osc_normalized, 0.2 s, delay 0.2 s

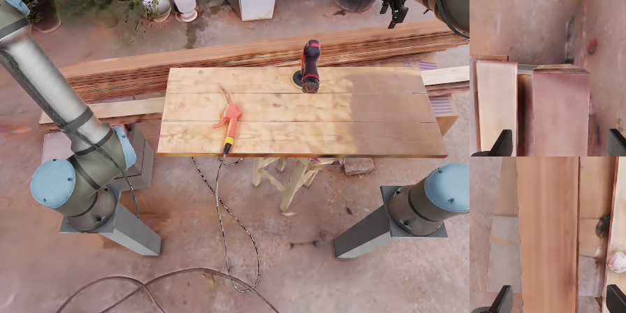R 784 -561 757, 0 0 -100, -99 -16 0, 87. L 559 845 753, 0 0 -100, 99 17 1, 87. Camera -267 23 1595, 45 3 -89, 2 -100 -2

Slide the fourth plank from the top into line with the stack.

[-0.017, 0.011, 0.028, 0.000, 0.000, 0.000, -1.00, -0.007, -0.022, 0.025, 0.000, 0.000, 0.000, -1.00]
